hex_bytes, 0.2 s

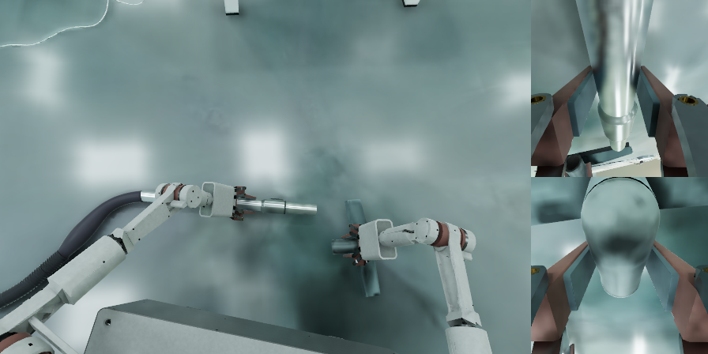R 244 858 79, -18 98 0, 2 1 -100, 40. L -28 892 204, 54 83 12, 8 -19 98, 33. Base. Camera 934, 2 95 31, 100 -2 0

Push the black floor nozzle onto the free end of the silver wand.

8116FD79C82B6848A2FFF7A179E7A28277B981EFFF800800800
